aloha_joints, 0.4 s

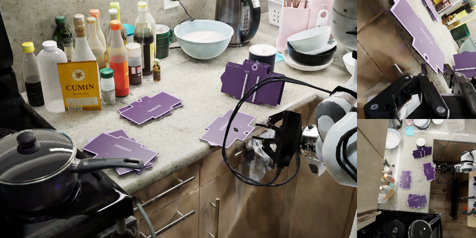R joints -39 30 -2 -145 135 110 -51, 488 -225 19, 95 5 -31, 29 -52 80, 31. Camera -243 638 764, 66 -52 -54, -62 -78 0
[-0.684, 0.529, -0.029, -2.523, 2.357, 1.921, -0.897, 0.35]

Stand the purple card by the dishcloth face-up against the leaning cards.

[-0.723, 0.713, -0.102, -2.434, 2.159, 1.617, -1.225, 0.34]
